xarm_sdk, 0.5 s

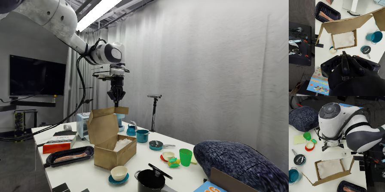R 567 182 354, 0 2 -100, 98 19 1, 0. Camera 182 -407 444, 72 69 -4, 69 -72 4
arm.set_servo_cartesian([566.8, 182.0, 354.5, 179.7, -1.1, 101.1])
arm.set_gripper_position(0)

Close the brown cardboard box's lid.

arm.set_servo_cartesian([546.2, 247.2, 361.2, 179.8, 0.4, 108.5])
arm.set_gripper_position(4)
